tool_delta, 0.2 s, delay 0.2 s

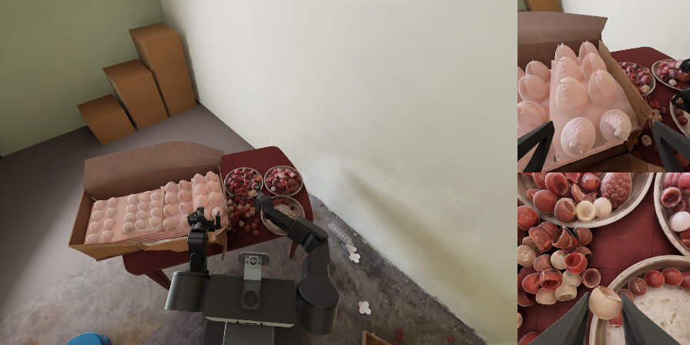R 27 1110 660, -10 86 49, 94 -8 34, 31. L -232 920 493, 5 36 93, 100 -1 -5, 99. Camera 1204, 1 78 63, 100 -1 0

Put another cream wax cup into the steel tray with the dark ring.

R452550482504498499495
